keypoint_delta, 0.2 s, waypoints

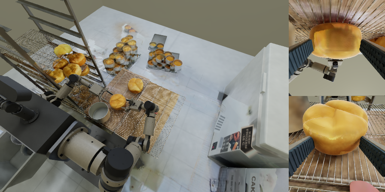R -163 983 506, -80 47 36, 41 0 91, 74. L -285 977 557, 82 48 -32, 37 0 93, 75. Camera 1036, 1 86 51, 100 -1 0

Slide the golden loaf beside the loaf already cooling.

R490504479500500526526500522 L477478498494504521515504523
